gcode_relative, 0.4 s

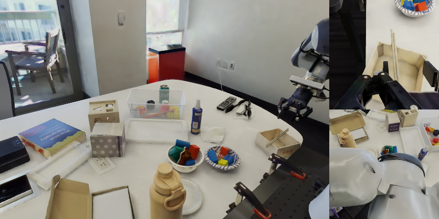R 314 -458 146, 3 77 -64, 100 -4 1, 55. Camera 40 528 644, 66 -59 -48, -66 -75 3

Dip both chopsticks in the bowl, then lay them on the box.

G91 G1 X0.2 Y-2.5 Z6.4 A0.3 B-0.2 C-0.1 S61.9
